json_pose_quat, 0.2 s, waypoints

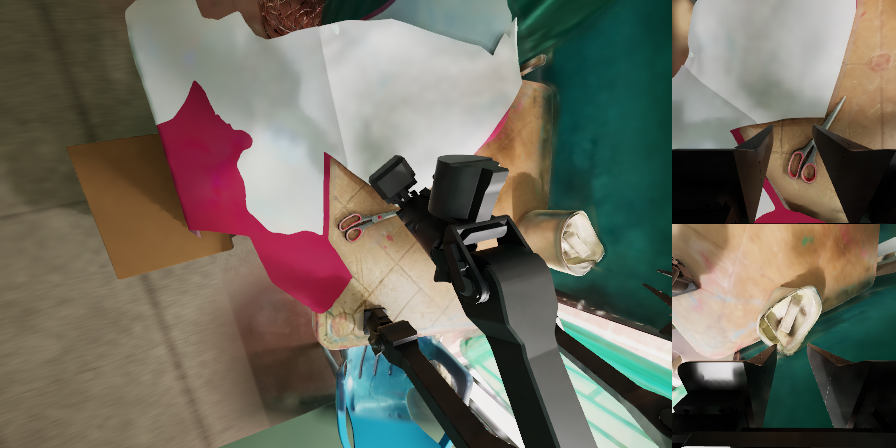R 154 -360 254, 33 -9 -94, 89 -29 34, 35. L 330 215 137, 41 -16 -90, -66 -73 -17, 44. Camera 298 445 515, -7 -25 -97, 2 -97 25
{"right": {"position": [0.154, -0.360, 0.254], "rotation": [0.136, 0.798, 0.578, 0.106], "gripper": 0.035}, "left": {"position": [0.330, 0.215, 0.137], "rotation": [0.002, -0.904, 0.365, -0.224], "gripper": 0.044}}

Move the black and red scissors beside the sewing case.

{"right": {"gripper": 0.036}, "left": {"position": [0.313, 0.217, 0.103], "rotation": [-0.030, -0.873, 0.449, -0.187], "gripper": 0.045}}
